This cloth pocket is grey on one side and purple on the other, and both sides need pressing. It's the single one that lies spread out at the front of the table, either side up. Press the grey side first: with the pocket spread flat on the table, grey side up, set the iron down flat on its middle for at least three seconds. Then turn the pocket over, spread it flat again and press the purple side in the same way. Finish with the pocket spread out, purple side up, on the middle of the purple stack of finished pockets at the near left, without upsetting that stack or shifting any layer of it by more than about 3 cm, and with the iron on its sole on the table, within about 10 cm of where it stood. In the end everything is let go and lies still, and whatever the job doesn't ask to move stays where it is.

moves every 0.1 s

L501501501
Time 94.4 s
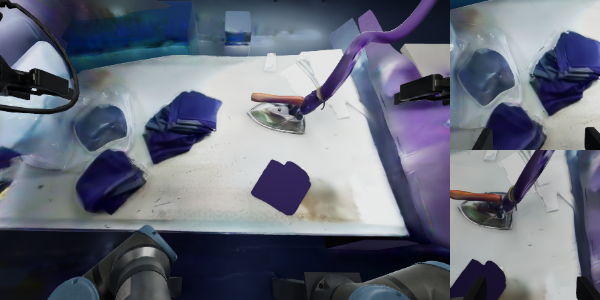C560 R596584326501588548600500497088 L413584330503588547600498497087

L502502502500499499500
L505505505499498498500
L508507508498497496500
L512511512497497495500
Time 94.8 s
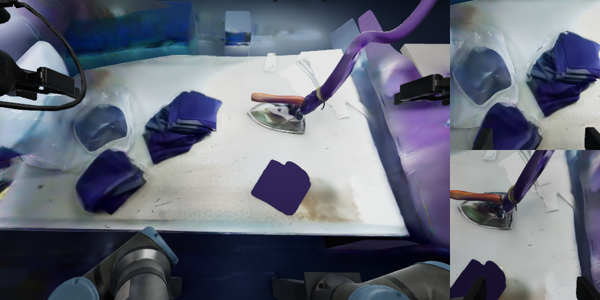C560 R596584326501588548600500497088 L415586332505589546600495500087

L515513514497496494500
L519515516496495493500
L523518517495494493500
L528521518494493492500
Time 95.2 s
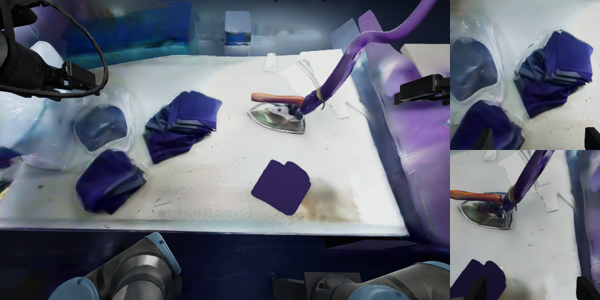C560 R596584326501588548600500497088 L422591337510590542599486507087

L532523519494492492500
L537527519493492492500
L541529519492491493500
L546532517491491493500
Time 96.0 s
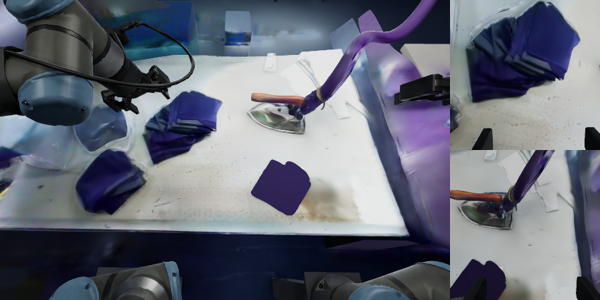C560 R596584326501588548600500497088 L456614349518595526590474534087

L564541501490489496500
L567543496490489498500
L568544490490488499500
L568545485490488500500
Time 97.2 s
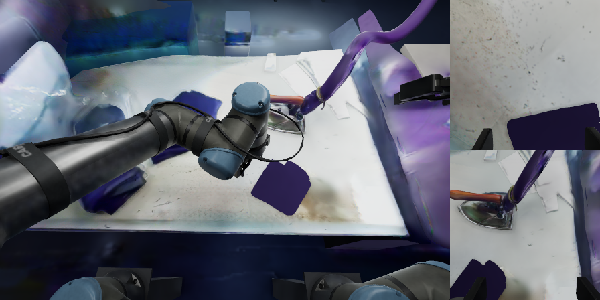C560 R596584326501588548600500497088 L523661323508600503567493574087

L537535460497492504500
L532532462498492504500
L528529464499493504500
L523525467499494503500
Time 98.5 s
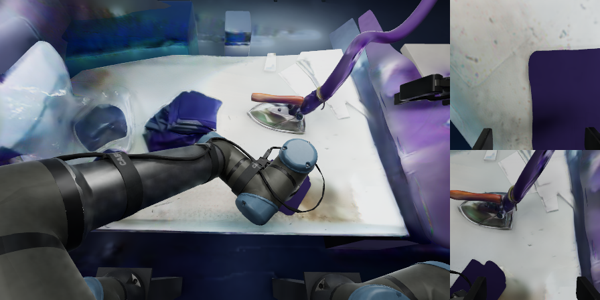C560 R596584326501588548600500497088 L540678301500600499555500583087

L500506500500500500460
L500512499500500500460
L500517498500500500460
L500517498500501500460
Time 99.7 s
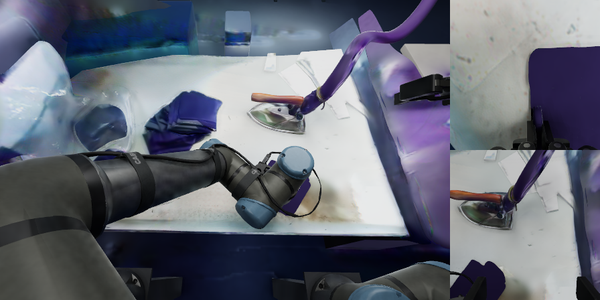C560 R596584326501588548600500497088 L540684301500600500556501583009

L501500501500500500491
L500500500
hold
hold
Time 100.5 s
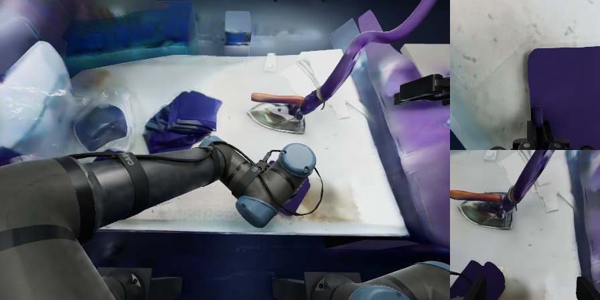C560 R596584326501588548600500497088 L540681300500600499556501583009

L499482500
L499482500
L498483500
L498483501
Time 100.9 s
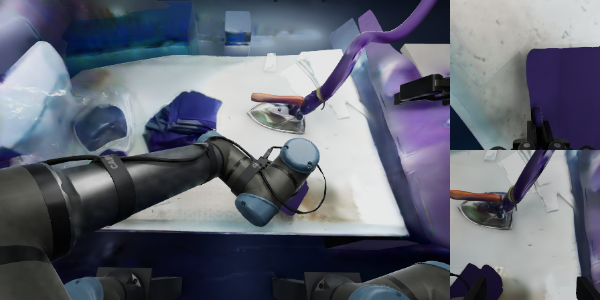C560 R596584326501588548600500497088 L539675300500600499556501583009

L498483501
L499482500
L499482500
L498482500
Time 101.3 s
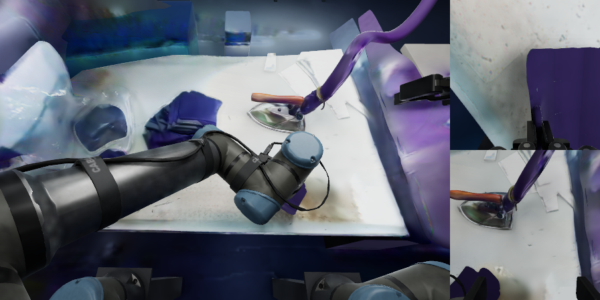C560 R596584326501588548600500497088 L538669300500600499556501583009

L498483500
L498483500
L499483500
L498483500
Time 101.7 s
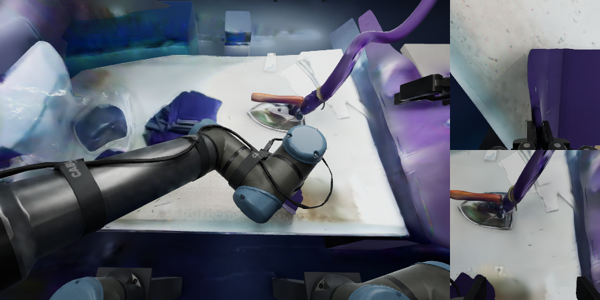C560 R596584326501588548600500497088 L538663299500600499556501583009

L498482501
L498482501
L498482501
L498483500
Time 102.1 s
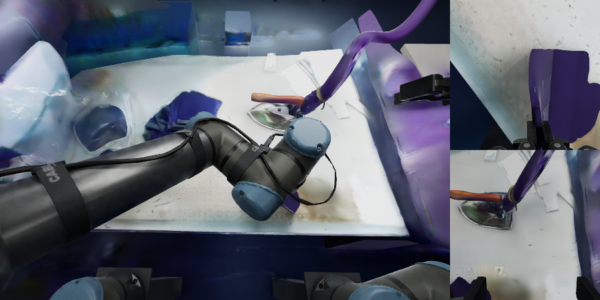C560 R596584326501588548600500497088 L537657299500600499556501583009

L498483500
L498483500
L498482500
L498482500
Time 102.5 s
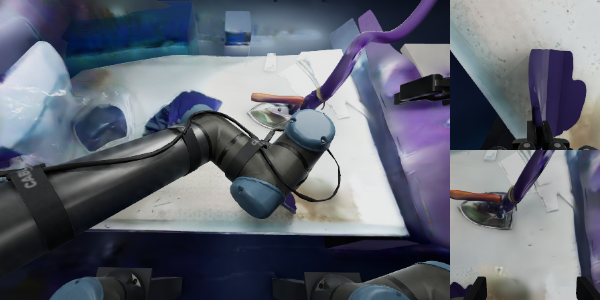C560 R596584326501588548600500497088 L536651299500600499556501583009

L498482500
L498483500
L498483500
L498483500
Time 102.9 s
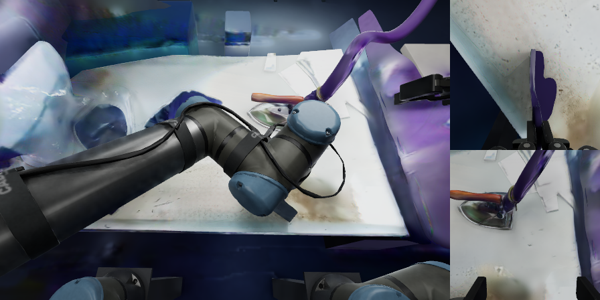C560 R596584326501588548600500497088 L535645298500600499556501583009

L498482500
L498482500
L498482500
L498483500
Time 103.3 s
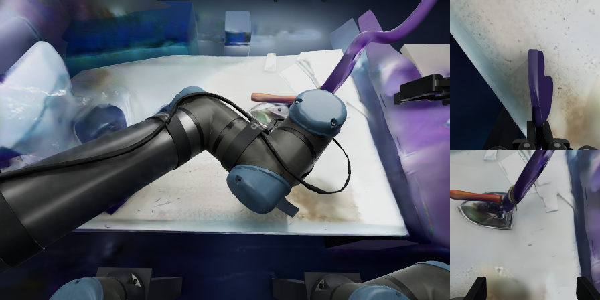C560 R596584326501588548600500497088 L535639298500600499556501583009

L494485501500501500491
L490486502500503500491
L488487503500504499491
L489488502501504499491
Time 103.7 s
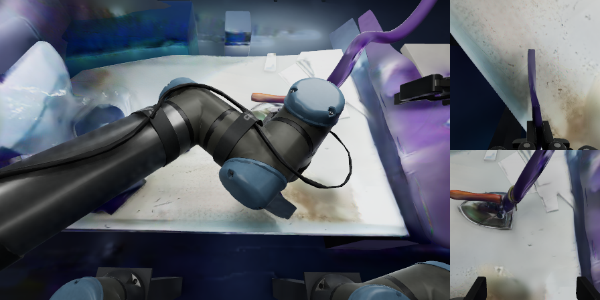C560 R596584326501588548600500497088 L531634299500600500559500581009

L488493503500504500491
L485497502500505500491
L483499504500506500491
L484499503500506500491
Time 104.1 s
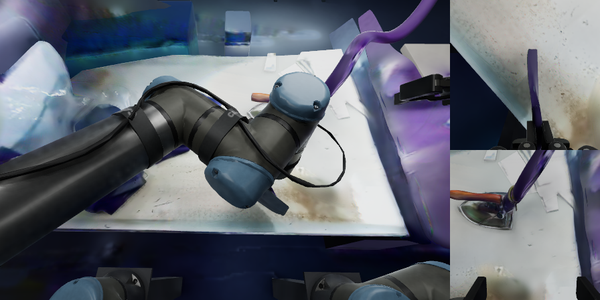C560 R596584326501588548600500497088 L527633299500600500563500577009

L485499503500506500491
L483500503500506500491
L483500503500506500491
L484500504500506500491
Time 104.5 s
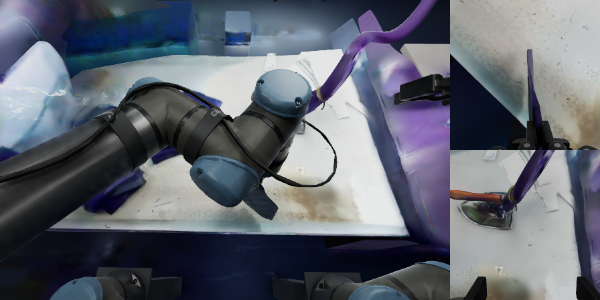C560 R596584326501588548600500497088 L521633301500600500569500572009

L484500503500506500491
L483499503500506500491
L483499503500506500491
L483500504500506501491
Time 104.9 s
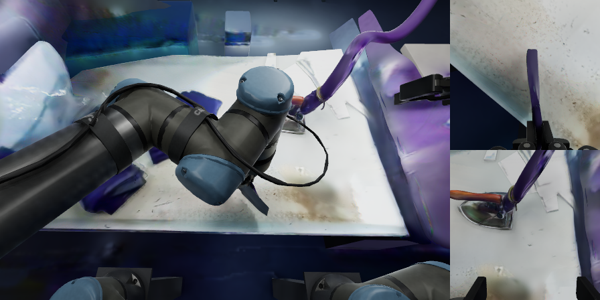C560 R596584326501588548600500497088 L515633302500600500575500566009

L483500503500506500491
L483500503500506500491
L483500503500506500491
L484500503500506500491
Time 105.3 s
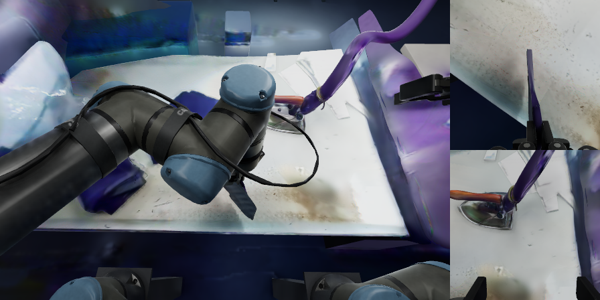C560 R596584326501588548600500497088 L509633303500600500580500560009

L484500503500506500491
L484500503500506500491
L484500503500507500491
L483500503500506500491
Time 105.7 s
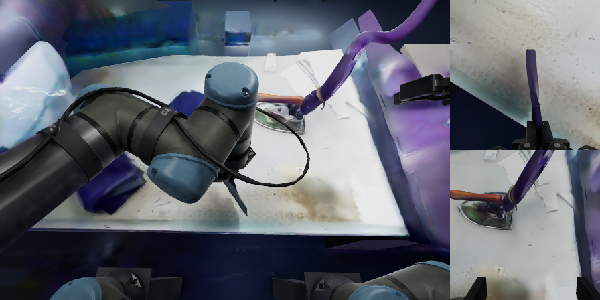C560 R596584326501588548600500497088 L503633304500600500585500553009

L483500503500506500491
L483500503500506501491
L483500503500507501491
L483500503499506500491
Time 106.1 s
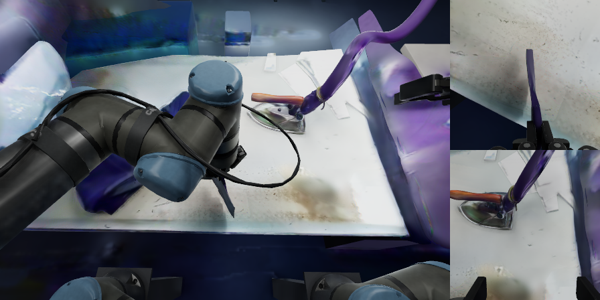C560 R596584326501588548600500497088 L498633305500600500588500547009

L489500502499503500491
L491500502500503500491
L491500502500504500491
L488500503500505500491
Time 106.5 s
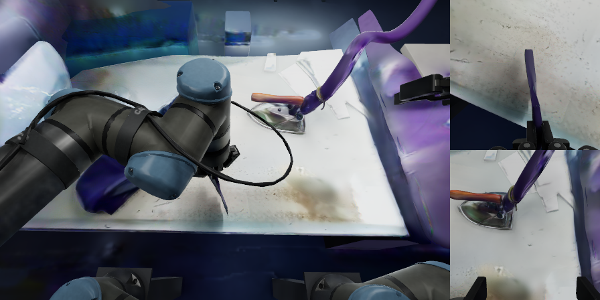C560 R596584326501588548600500497088 L493632307500600500591500542009

L488500502500504500491
L490500501500504500491
L490500501500503500491
L492500502500503500491
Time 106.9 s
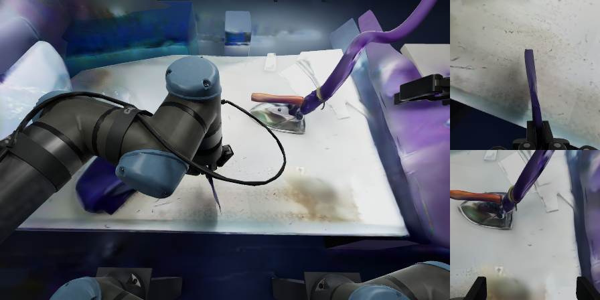C560 R596584326501588548600500497088 L490632307500600500593500537009

L492500501
L493500501500503500491
L493500501
L494500501500503500491
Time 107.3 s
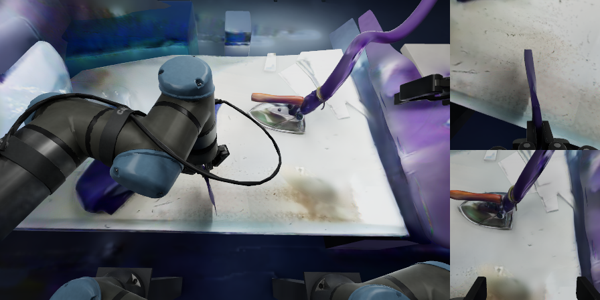C560 R596584326501588548600500497088 L487632308500600500594500534009

L495500501
L495500500
L496500500499501500491
L496500500
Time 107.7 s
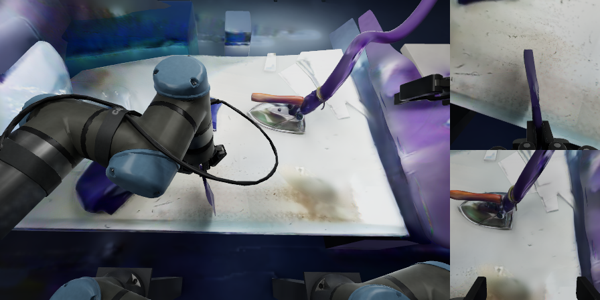C560 R596584326501588548600500497088 L486632308500600500594500533009

L497500501500502500491
L497500501
L497500501
L496500501
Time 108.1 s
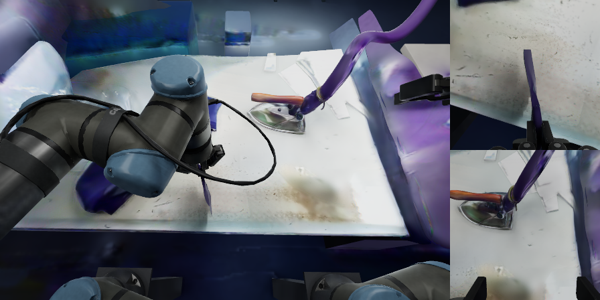C560 R596584326501588548600500497088 L485632308500600500595500531009

L497500501500501500491
L497500500
L497500500499502500491
L496500500
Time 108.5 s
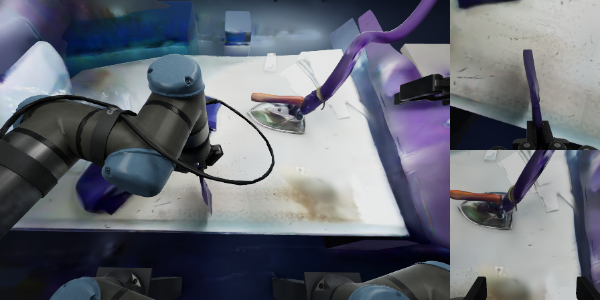C560 R596584326501588548600500497088 L484632308500600500595500530009

L497500500
L498500501
L498500500500501500491
hold
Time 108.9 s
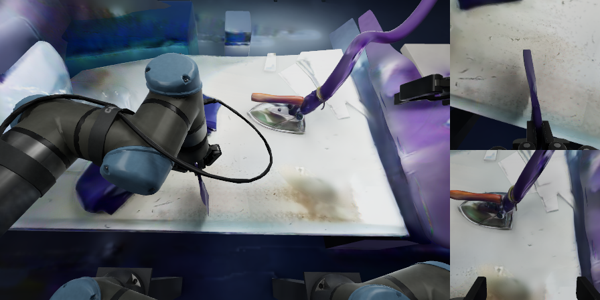C560 R596584326501588548600500497088 L483632308500600499596500529009

hold
hold
hold
L503502503
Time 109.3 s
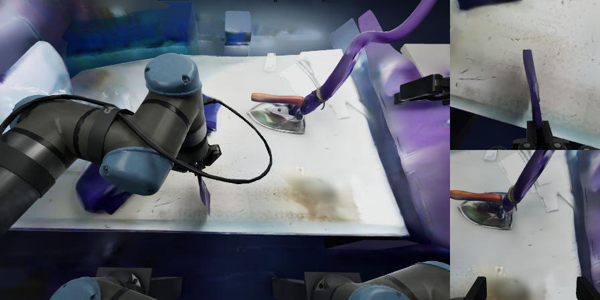C560 R596584326501588548600500497088 L483632308500600499596500529009

L513508509499500503491
L529518517497500506491
L544529522496500508491
L555539522496500509491
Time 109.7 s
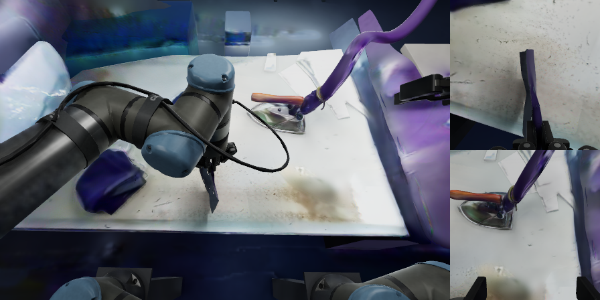C560 R596584326501588548600500497088 L494640314493600496595508529009

L560547518497500510491
L559549512498501510491
L550545506499501509491
L534531502500501506491
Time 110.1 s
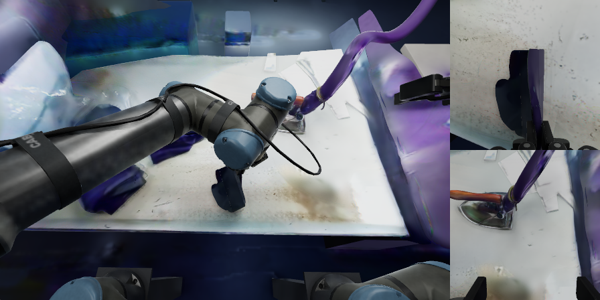C560 R596584326501588548600500497088 L513656318481598493594520528009

L517515501
L505503501
hold
hold
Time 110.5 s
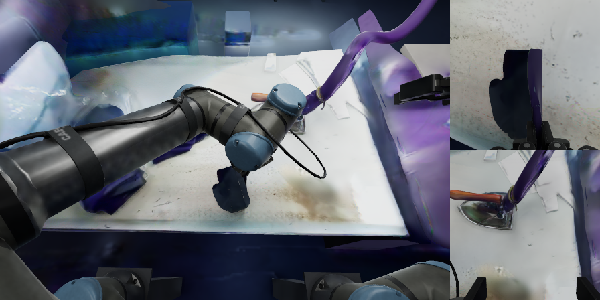C560 R596584326501588548600500497088 L516659318480598493594521528009

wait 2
L505503502
L510507503
L514510504
L514509503
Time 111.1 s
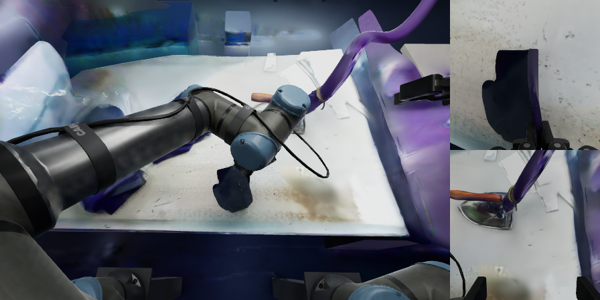C560 R596584326501588548600500497088 L519661320480598494594521528009

L514509503
L514509504
L514510504
L514509504
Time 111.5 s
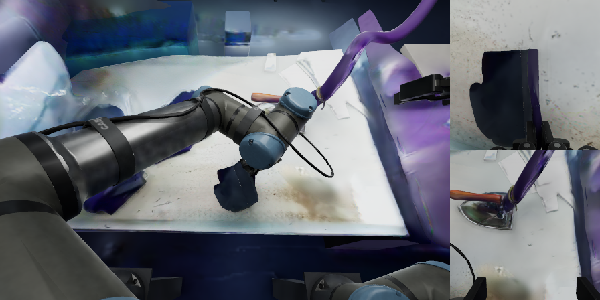C560 R596584326501588548600500497088 L524664321480598494594521528009

L514509503
L514509504
L514510503
L514510504
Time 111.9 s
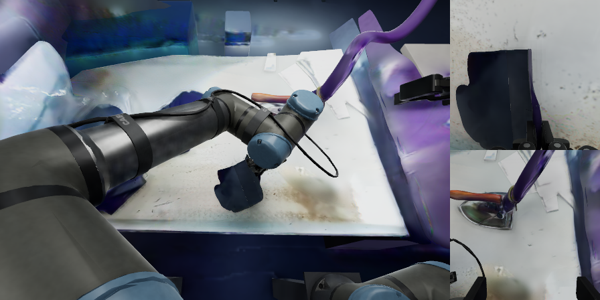C560 R596584326501588548600500497088 L528667322480598494594521528009

L514510503
L514509504
L514509503
L514509504
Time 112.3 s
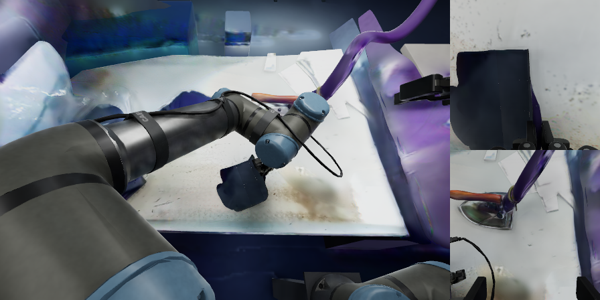C560 R596584326501588548600500497088 L533671324480598494594521528009

L514509503
L514509504
L514509504
L514509504
